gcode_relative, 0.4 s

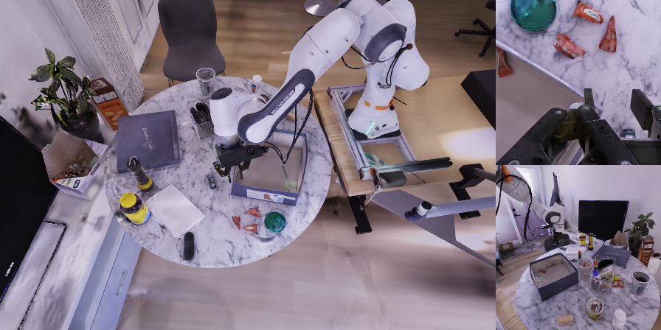R 613 265 195, -6 30 -95, 97 22 1, 42. Camera 639 800 1136, -7 -53 -85, -99 13 0

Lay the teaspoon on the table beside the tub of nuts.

G91 G1 X-83.7 Y-69.4 Z12.9 A-1.8 B-0.6 C-1.0 S41.7
